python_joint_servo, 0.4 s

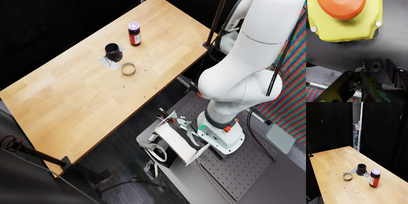R joints -42 11 -20 -167 25 166 -18, 96 -253 7, -6 16 -99, 94 35 0, 32. Camera -88 427 913, 36 -29 -89, -64 -77 -1
arm.servo_j([-0.731, 0.189, -0.353, -2.911, 0.437, 2.894, -0.310])
arm.gripper.move(0.032)

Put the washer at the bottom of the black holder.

arm.servo_j([-0.733, 0.204, -0.352, -2.902, 0.438, 2.892, -0.312])
